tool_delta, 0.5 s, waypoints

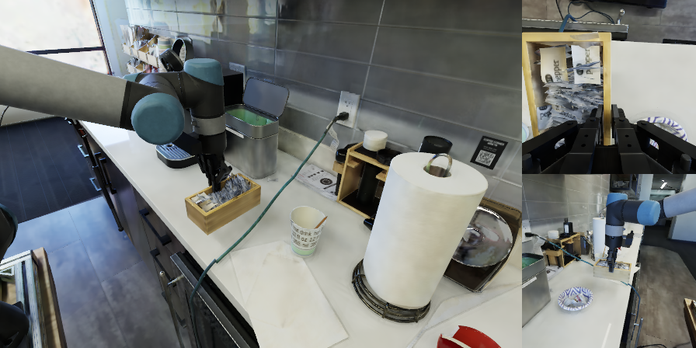R -115 398 577, 0 100 0, -70 0 71, 9. Camera 552, 1 53 85, 100 -2 0

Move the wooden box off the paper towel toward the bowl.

R482507589500500506491
